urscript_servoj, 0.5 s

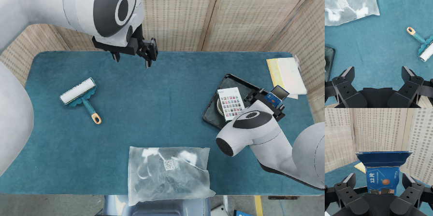R joints -28 15 22 -142 -133 120 111, 564 -436 177, 66 -70 -27, -72 -70 4, 85. L joints -31 7 15 -98 -2 102 130, 563 79 385, -4 1 -100, 19 98 0, 85. Camera 226 -19 863, 37 1 -93, 4 -100 1
servoj([-0.4966, 0.2580, 0.3774, -2.4757, -2.3274, 2.0966, 1.9329]) # right
rq_move(1) # right
servoj([-0.5437, 0.1185, 0.2659, -1.7018, -0.0377, 1.7764, 2.2730]) # left
rq_move(0) # left

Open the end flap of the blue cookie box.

servoj([-0.4798, 0.1712, 0.4268, -2.5753, -2.2574, 2.0748, 1.9373]) # right
rq_move(0) # right
